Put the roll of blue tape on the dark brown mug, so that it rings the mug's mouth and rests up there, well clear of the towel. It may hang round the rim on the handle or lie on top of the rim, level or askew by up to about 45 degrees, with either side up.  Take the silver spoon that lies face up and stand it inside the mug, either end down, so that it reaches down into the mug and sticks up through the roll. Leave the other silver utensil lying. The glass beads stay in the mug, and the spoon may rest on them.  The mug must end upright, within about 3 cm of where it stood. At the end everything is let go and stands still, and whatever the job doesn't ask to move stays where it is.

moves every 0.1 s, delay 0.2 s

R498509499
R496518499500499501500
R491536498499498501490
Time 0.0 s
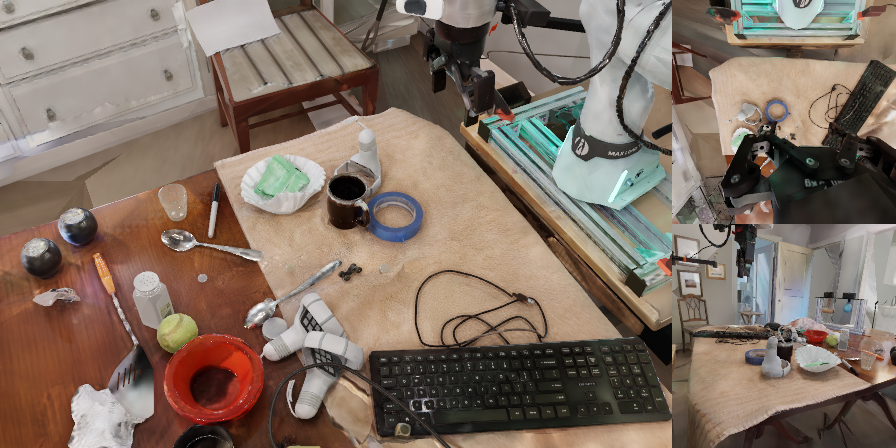C549 R546667451506600503543500410088e648576497

R488550497499497502490
R485564497499496502483
R483573497499496502492
R482578498499496502484
R481580499500495502492
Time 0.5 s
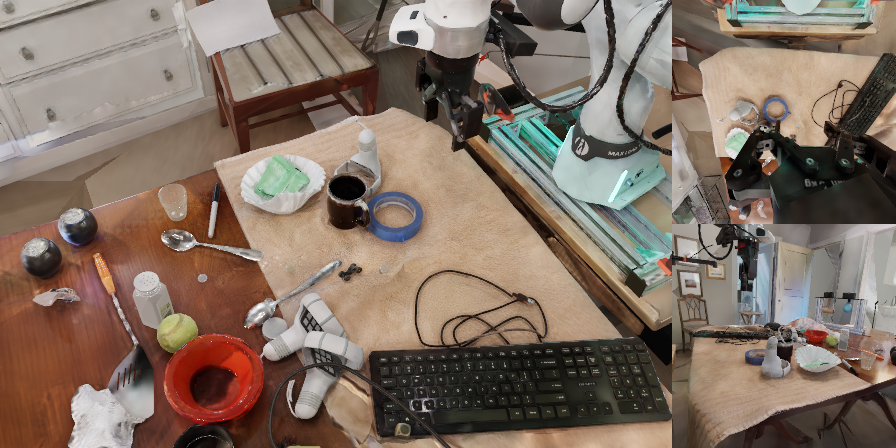C549 R542681449504600502544500410073e643574495

R480579499500495502485
R479578499500495502492
R480570499500495502488
R482563500500495501495
R485548500500496501493
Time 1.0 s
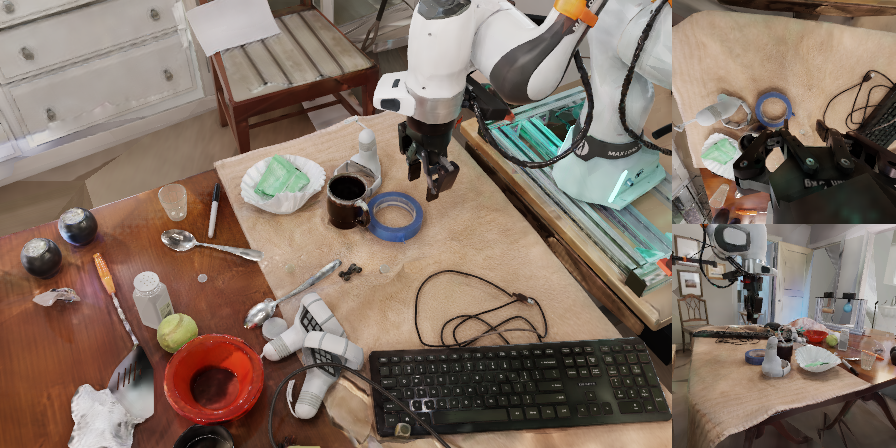C549 R536712447501600500548499412052e621573485

R486535500500497501500
R488518499
R489507499
R491501499
R492498500
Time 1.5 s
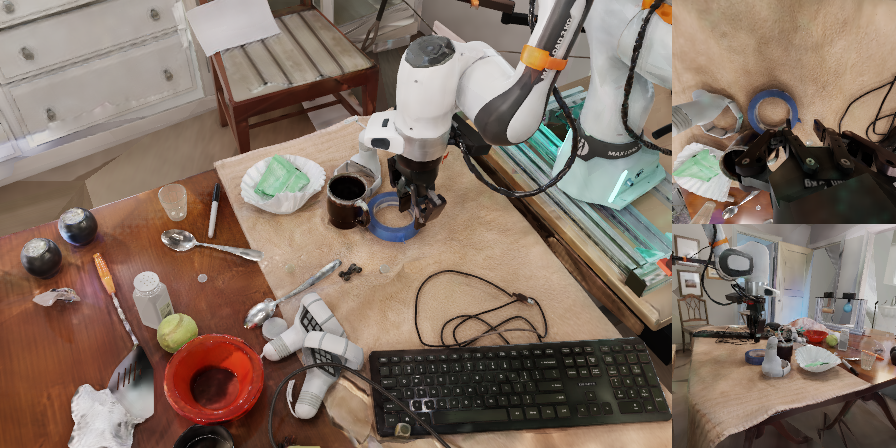C549 R534726447501600500550500413045e606575479

R493498500
R494498501
R495499501
R497500500
hold
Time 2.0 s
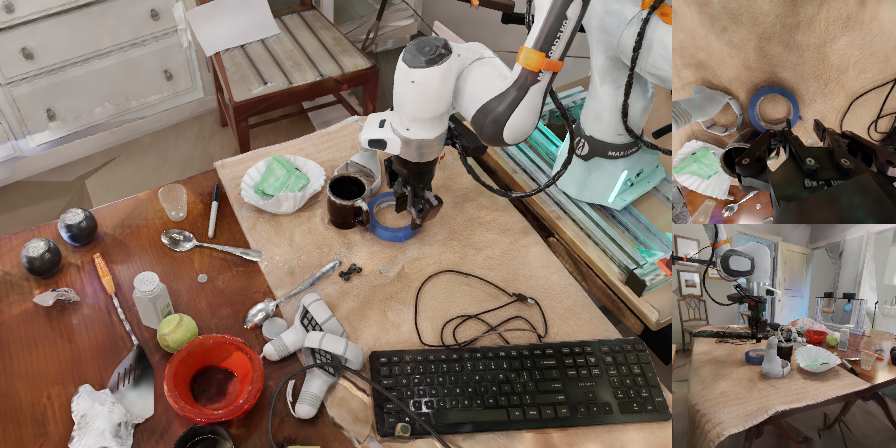C549 R533725447501600500551500414045e606575479

hold
hold
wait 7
R502501503500494500500
R505502506500488500500
R508504510500479500500
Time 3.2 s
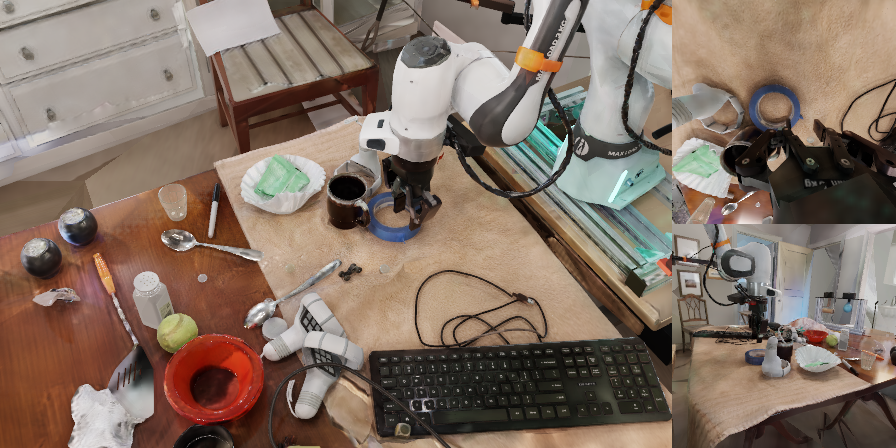C549 R532725447500600500552500415045e605575479

R512506513500474500500
R516508515500470500500
R517508517500468500500
R517508516500468501500
R515508516500468501500
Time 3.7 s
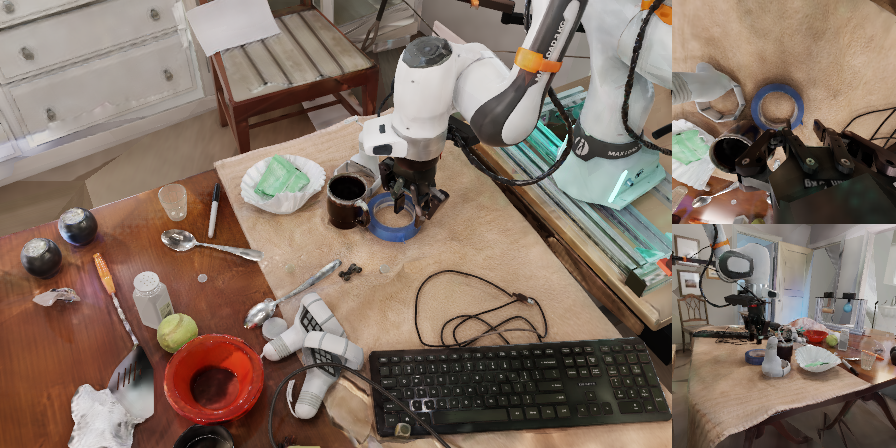C549 R534727450501600500573500432045e605575479

R513515514500477501500
R511522513500485501500
R508526510500492500500
R506527508500496500500
R504520506
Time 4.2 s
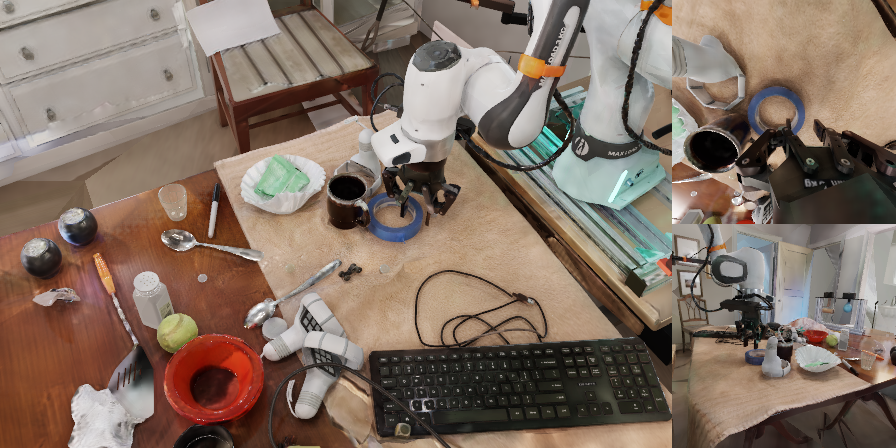C549 R538733453500600500591500458045e603576478

R503512505
R501505504500500500460
R500500503500500500460
R500498502500500500460
R500498502499500500466
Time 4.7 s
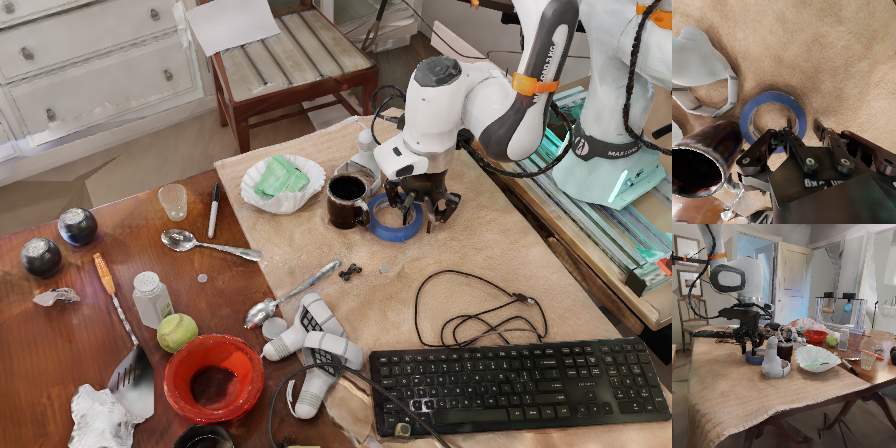C549 R539738454500600501591500459039e597578476

R500498502500500500475
R500498502500500500482
R501498501500500500483
R501498501500500500483
hold
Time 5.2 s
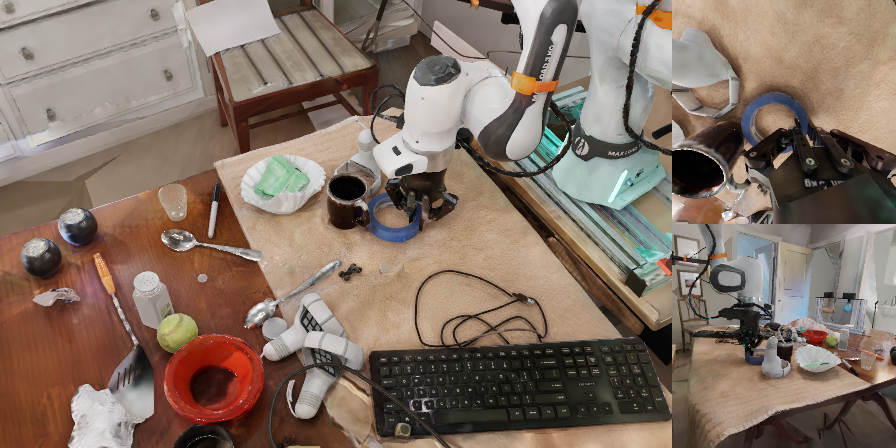C549 R539738455500600500591500459017e597578476

hold
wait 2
R508489500
R515480499
R521464499
R525450498
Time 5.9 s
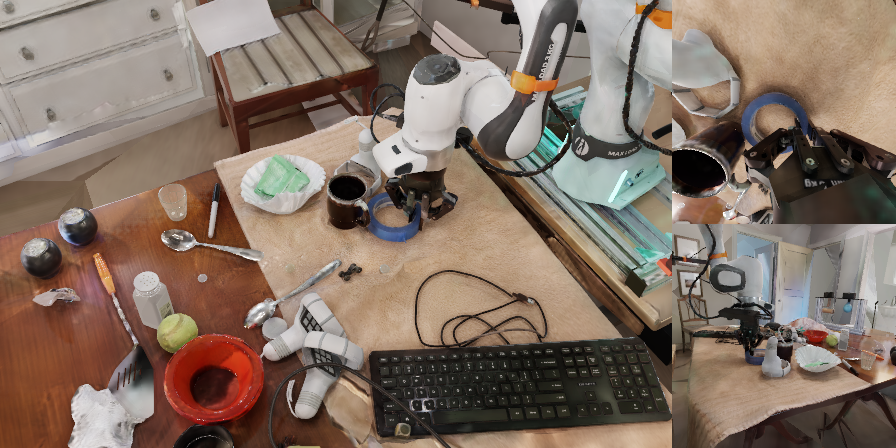C549 R539738455500600500591500459017e599578477

R522432497
R517420497
R513410498
R510406498
R492428499495502498490
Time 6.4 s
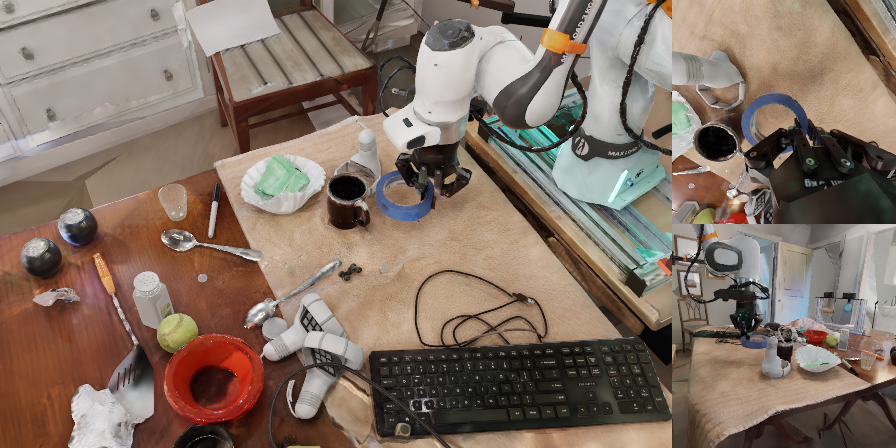C549 R543717455502600501592499461017e620573486

R473451500491502494490
R455481501487501490490
R443503500484501485490
R436517498485500483490
R431524496486499483490
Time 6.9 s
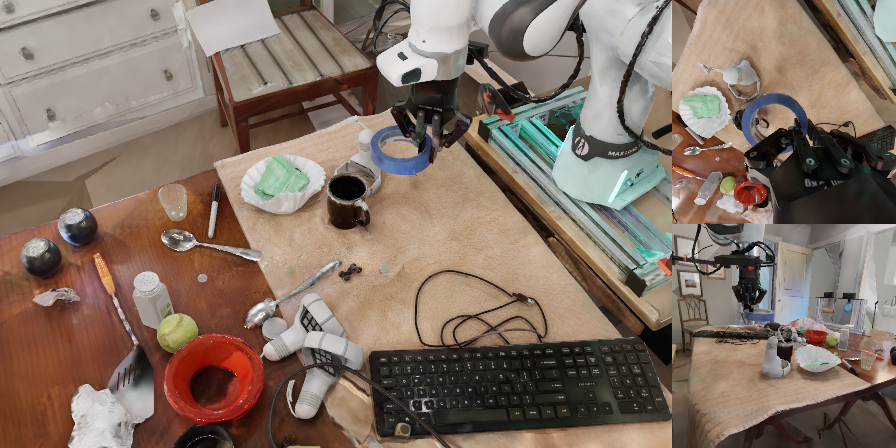C549 R536696458505599489591491459017e631573493

R438525493489499485490
R447522491491499488490
R464517490495499492490
R478511490497499495490
R488505490498499496490
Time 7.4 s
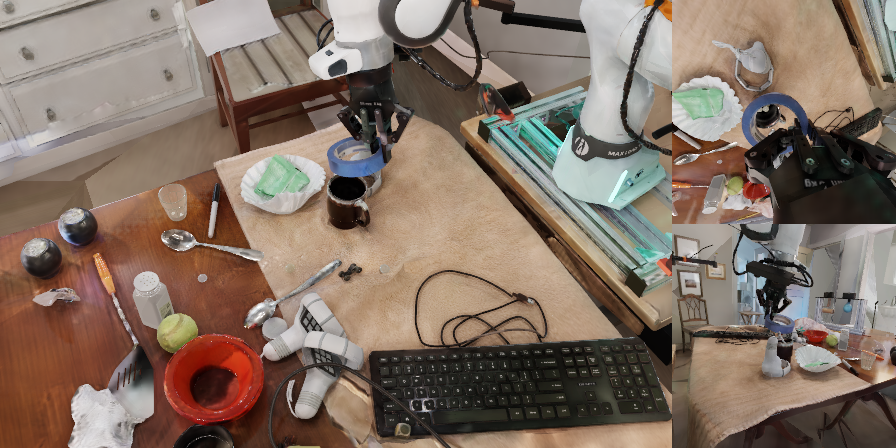C549 R518702460519595475588472462017e609574486

R493502490498500497490
R495500491
R495501492
R496503493
R496504495
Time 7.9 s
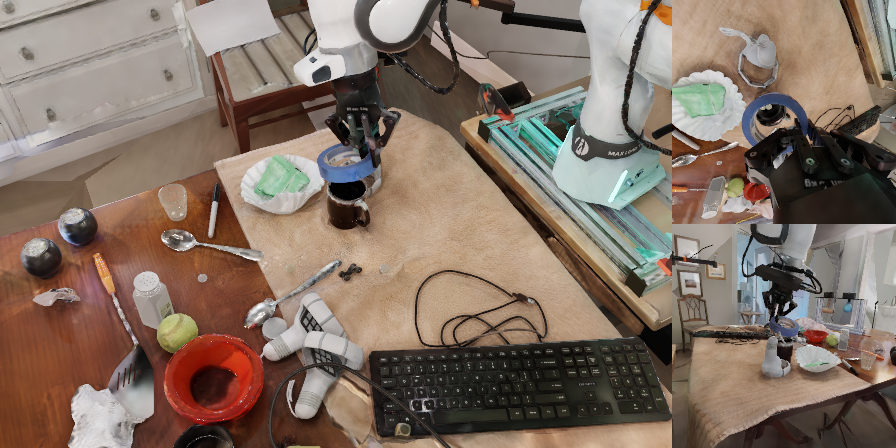C549 R516702459521594474588470463017e603576484

R498504497
R499502499
hold
hold
R501498500
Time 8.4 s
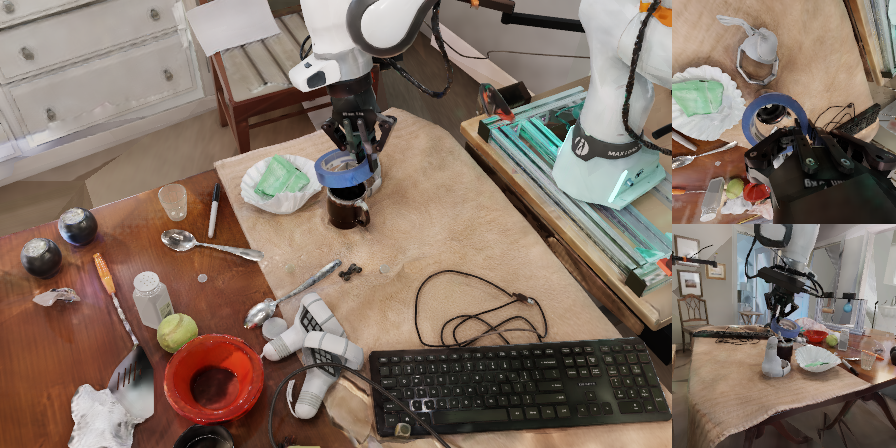C549 R515704457523594474587469463017e601576482

R501498500
R502498500
R502498500
R502498500
R502498500
R502498500
R502498500
R502499500
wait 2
R502501500
R502501500
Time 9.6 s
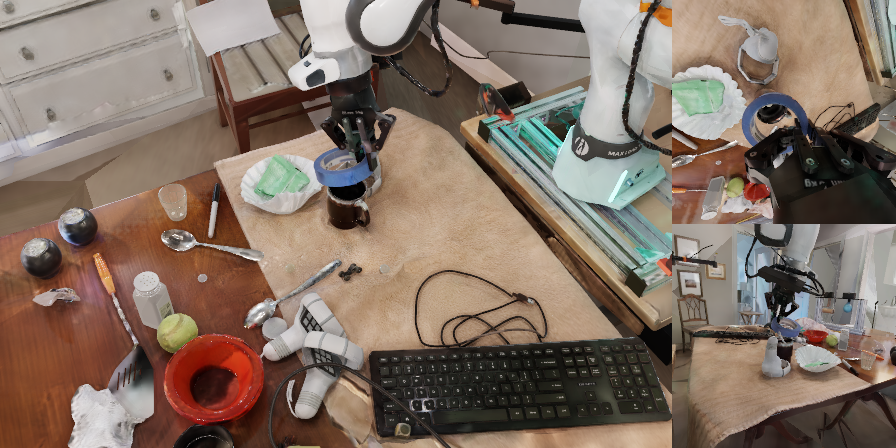C549 R515703457522594473587469463017e601576482

R501507504
R500513508
R498518510
R495522511
R493524509
R492525507
R493522503
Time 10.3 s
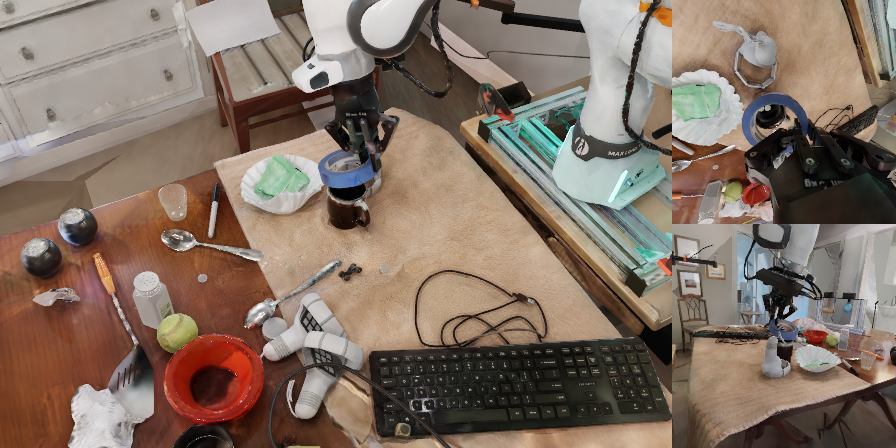C549 R516706459524593473587467464017e600577482

R493518501502500502490
R495514499502500503490
R496510496502500503490
R498512494505500505490
R500514493508500507490
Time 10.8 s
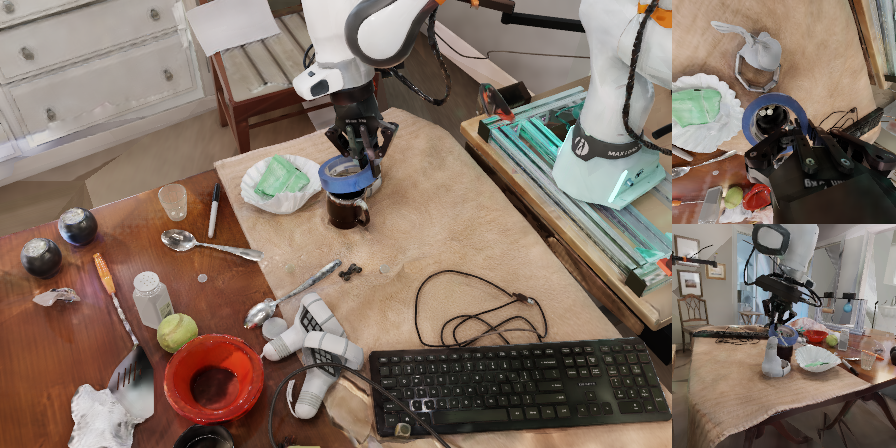C549 R516710460523594473587468463017e598577482

R502513494508500506490
R504510495507500504490
R504508496504500502515
R503508498503500501515
R502508499503500501515
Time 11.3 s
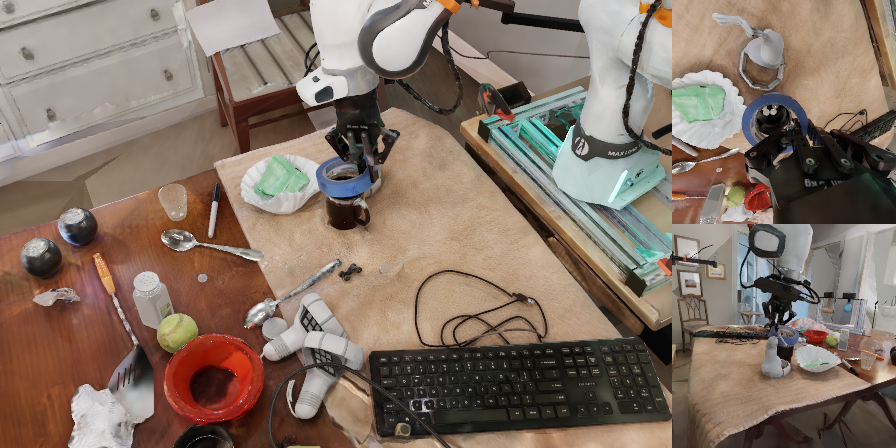C549 R516711458518596478589475462017e600577481

R501507500503500501508
R498505501503501501500
R497503502
R497501502
R497501502
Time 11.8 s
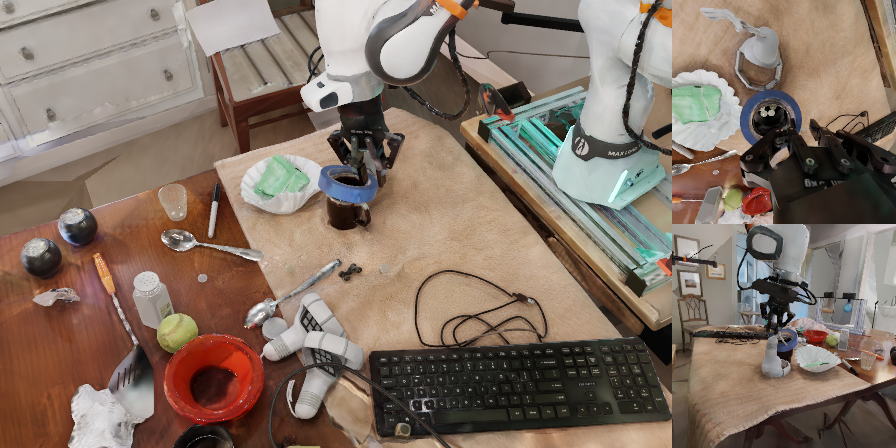C549 R517713458517596479589476462032e600577481

R498501501
R498501501
hold
hold
hold
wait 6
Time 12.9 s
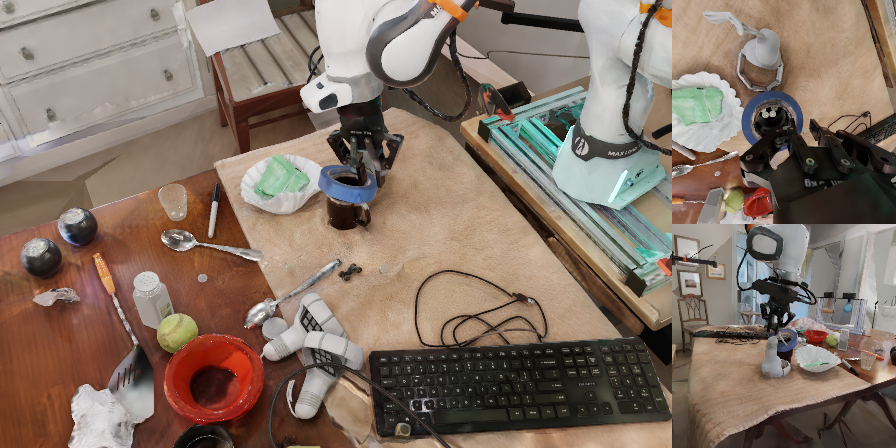C549 R517713458517597480589476461032e600577481

hold
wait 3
R498488501
R495477501
R485468499
R477462496
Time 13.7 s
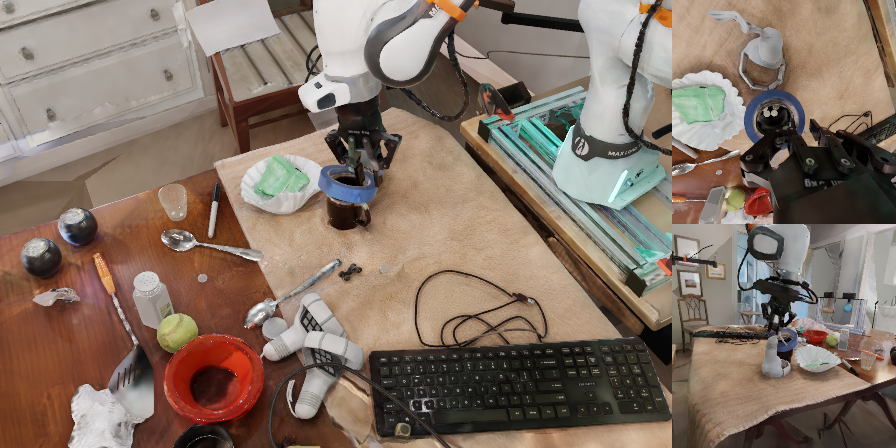C549 R515713458516597481589477461032e599577481

R474469495501510499500
R474480495504520499500
R465492493506529498500
R456501490507533497500
R444506487508535497495
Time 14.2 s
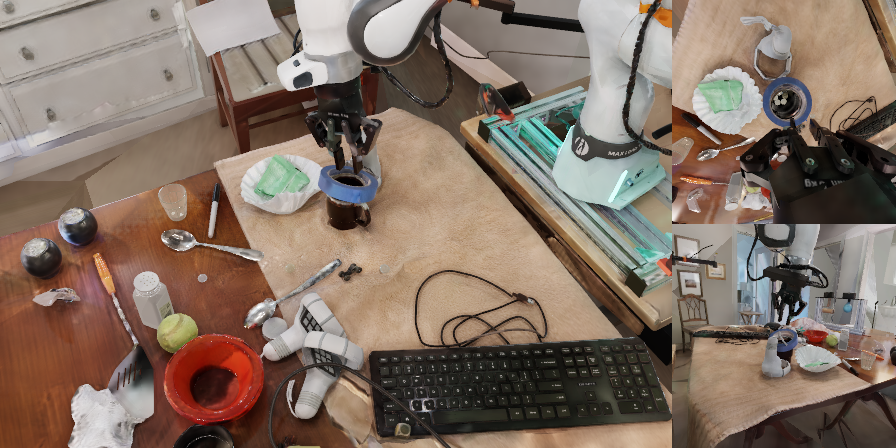C549 R504702457512597481582479447032e597578480

R436509484508536497495
R433510481508537498494
R432510480508537498500
R437510481508538498500
R442510483508538497500
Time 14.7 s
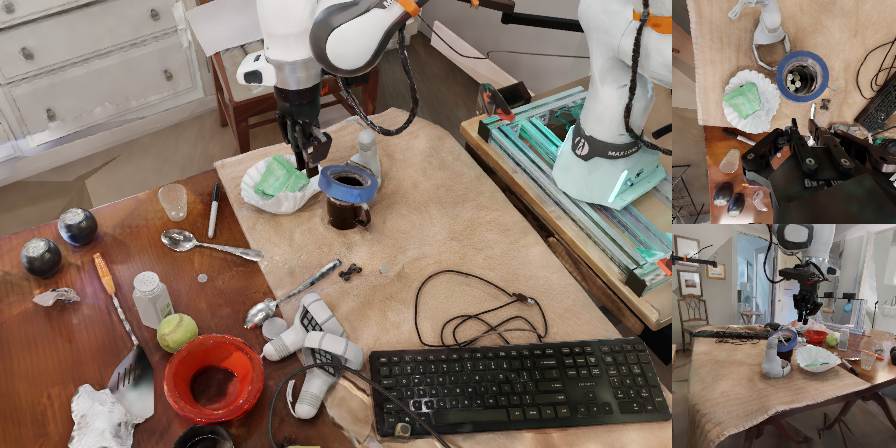C549 R484703454506599486549485414025e587584474

R448513485507536497500
R450516486507535497500
R448526486506528497500
R445535484505523497500
R446547484503519498500
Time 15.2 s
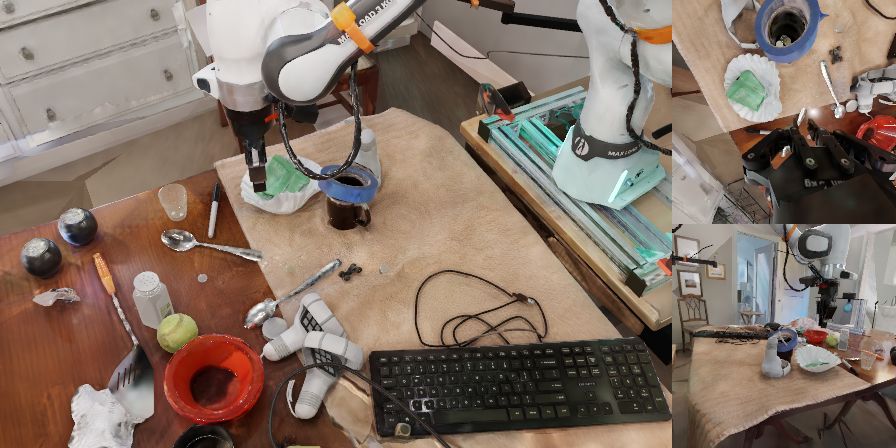C549 R464708450502600494507494400025e573597465

R447557484502517498500
R452561486502516498500
R455561487501516497500
R463549487500513498500
R470538487499510498500
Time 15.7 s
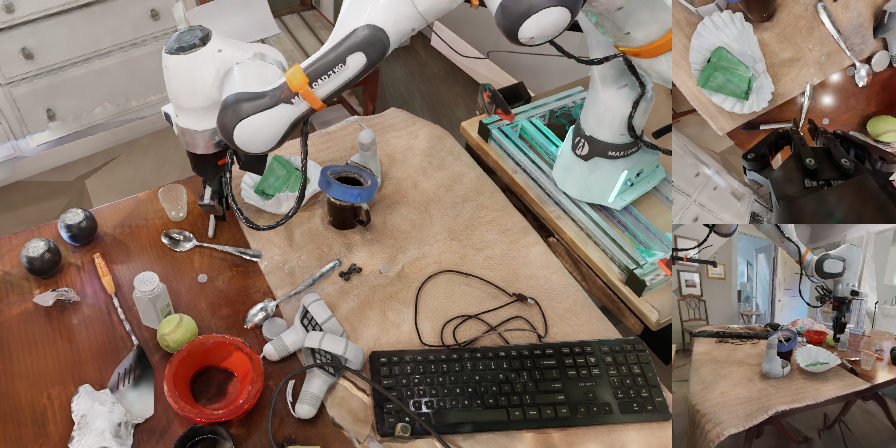C549 R447726447502600500485500401025e560617460

R481521488498506498500
R489509489497504498500
R494501490497503498500
R498497491496502498500
R500497492496501498500
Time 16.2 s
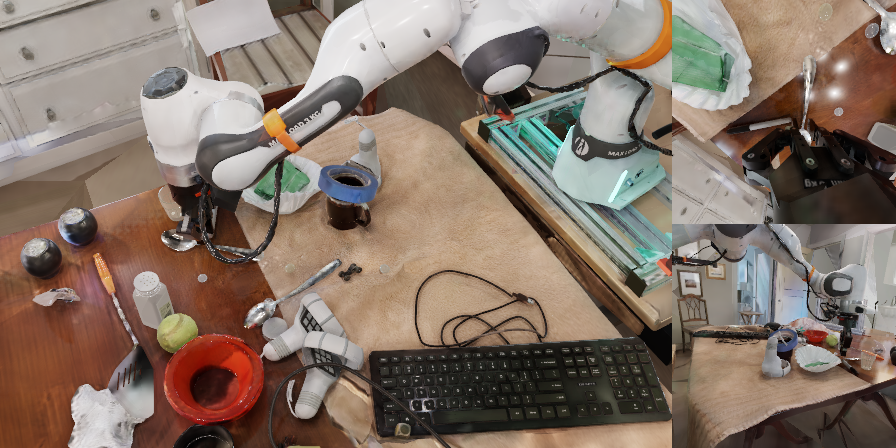C549 R440736446502600503477503403025e553633459

R502499493496501498500
R502500494497501498500
R502502496
R501502498
hold
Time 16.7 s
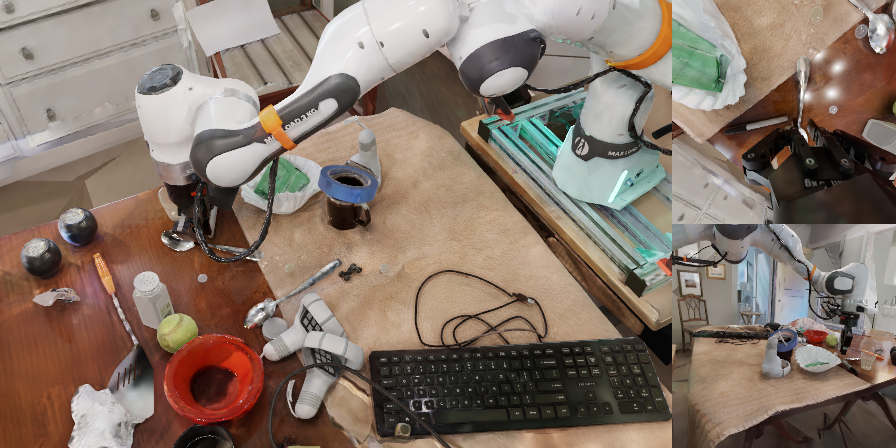C549 R440735445504600500476501403025e552634460

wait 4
R500502500
R499505500
R498506500
R498509500
R497510500
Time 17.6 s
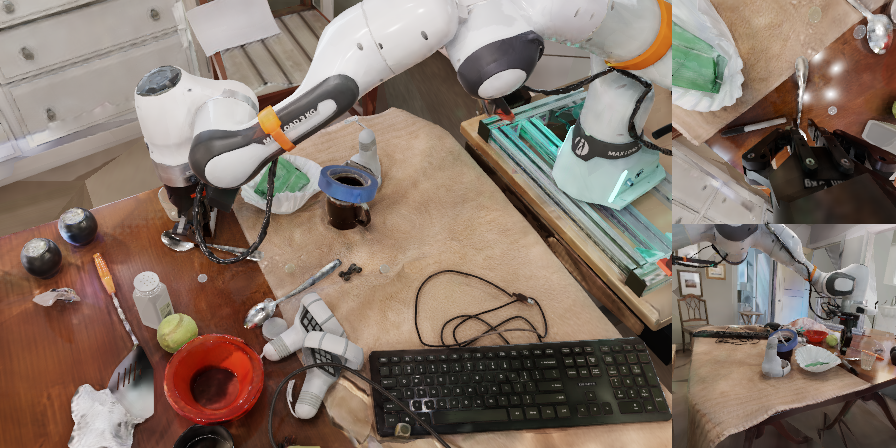C549 R440736444504600499476500403025e552635460

R497509500
R497509500
R498509500
R498508499
R498508499
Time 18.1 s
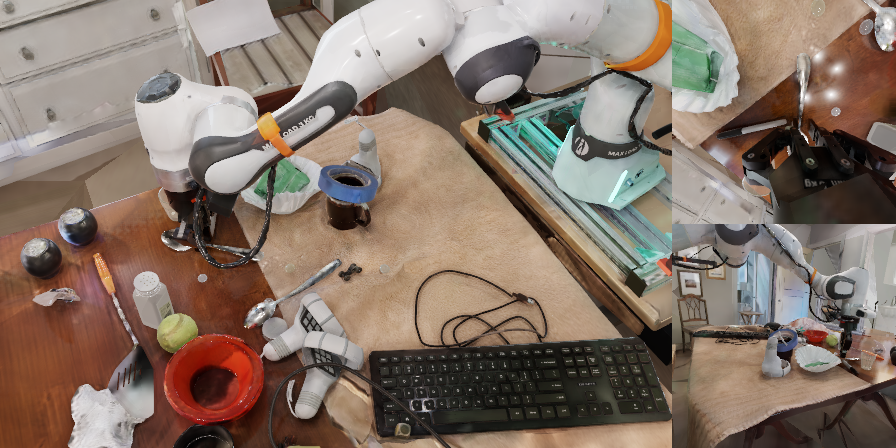C549 R440739444505600499476500403025e551638461

R497509499
R497510500
R497511500
R497511500
R500500500500500500500
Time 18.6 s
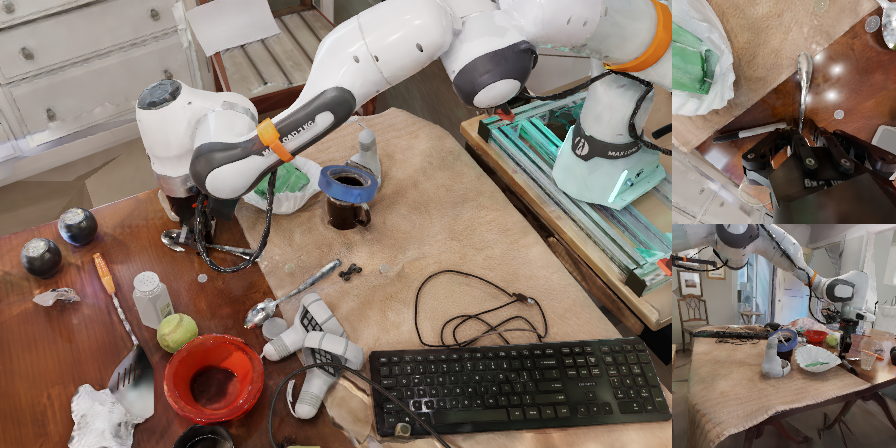C549 R440742444505600499476501403025e551639461

hold
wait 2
R500500500500500500475
R500500500500500500475
R500500501500500500477
R501501501500500500487
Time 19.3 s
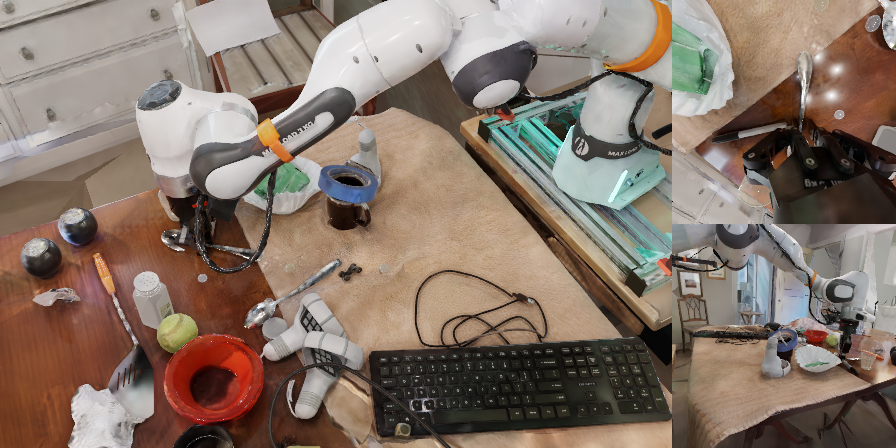C549 R440742444505600499476500403013e551640461

R501501501500500500491
R501501501500500500491
R501501501500500500491
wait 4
R501491501
R501481501
R505468502
R510455502
R522442504
R533434506
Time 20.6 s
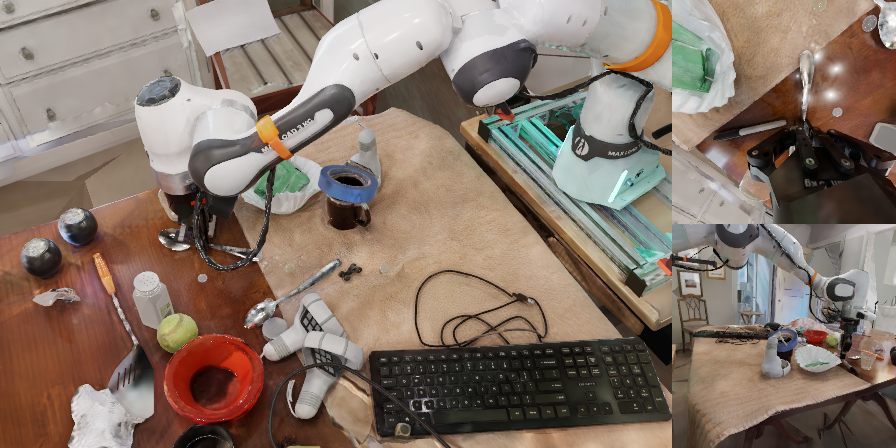C549 R439739444504600498476500403009e551637461

R541434507502499498491
R545437508503498498491
R542450509503498498491
R537461509502498498491
R528476509
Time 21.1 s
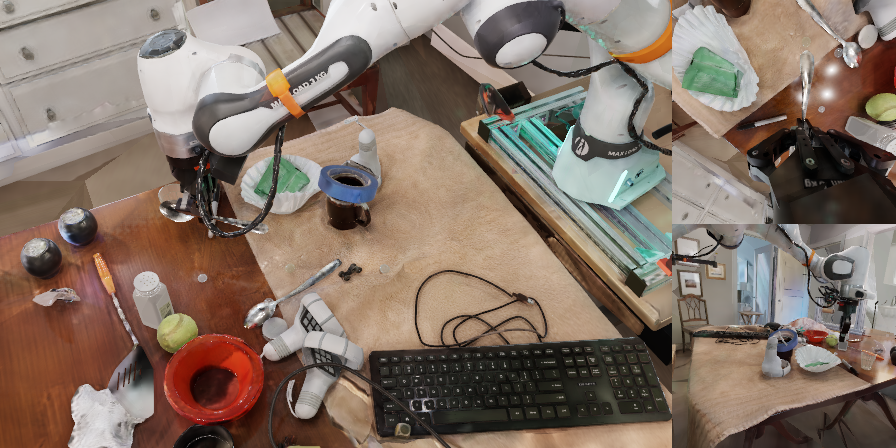C549 R446718444504600497475498403009e557620461

R521486509
R514492508503499499491
R510494506503499500491
R508493505503498501491
R506492504503498501491
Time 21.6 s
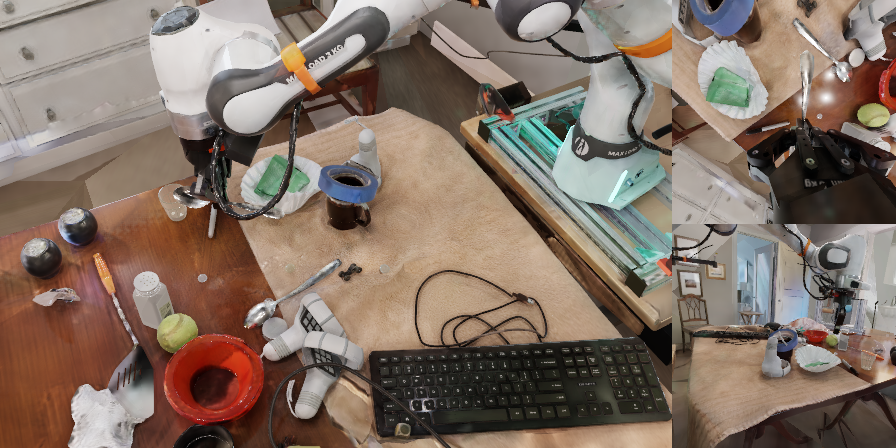C549 R451714445506600497475498403009e562611461

R505492503
R502493502
R501497502
R499500502
R498502501
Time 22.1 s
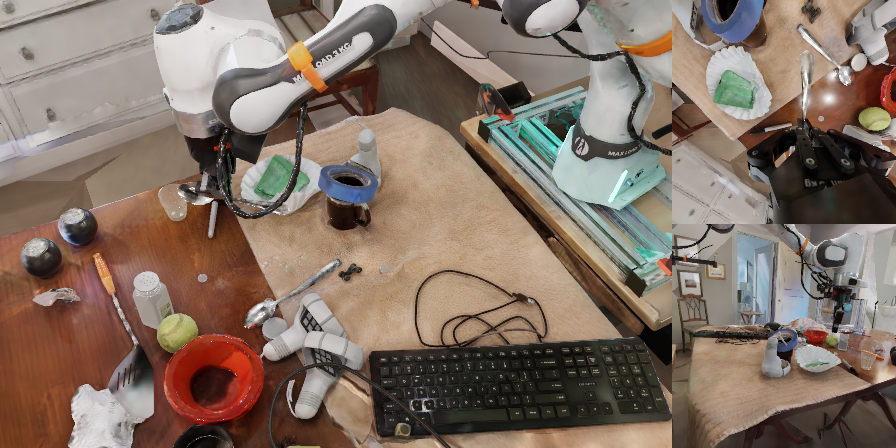C549 R453711446506600499476501403009e563609460

R498503500
R497502499
R497501499
R498501499
R498501499
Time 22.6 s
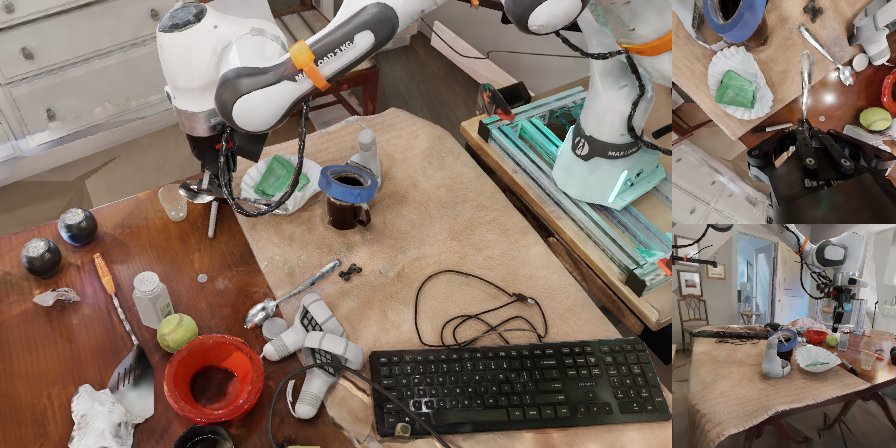C549 R453712446505600499477501403009e564609460

R498501499
R498501499
R498501499
R498501499
R498501499
R498501499
R498501499
R498501499
R498501499
R497500500
R498500500
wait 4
R505493504502503503491
